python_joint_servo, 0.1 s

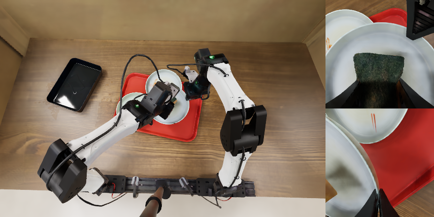R joints 13 120 100 -74 -19 -7, 365 -107 117, -13 32 -94, 30 -89 -34, 3. L joints -40 93 64 -24 -2 -2, 332 -18 146, 48 -36 -80, -58 -81 1, 40. Camera 50 -14 874, 33 2 -94, 3 -100 -1
right.servo_j([0.221, 2.090, 1.752, -1.297, -0.337, -0.121])
right.gripper.move(0.003)
left.servo_j([-0.699, 1.631, 1.118, -0.411, -0.038, -0.042])
left.gripper.move(0.040)

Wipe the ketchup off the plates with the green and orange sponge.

right.gripper.move(0.000)
left.servo_j([-0.695, 1.619, 1.192, -0.458, -0.038, -0.047])
left.gripper.move(0.000)
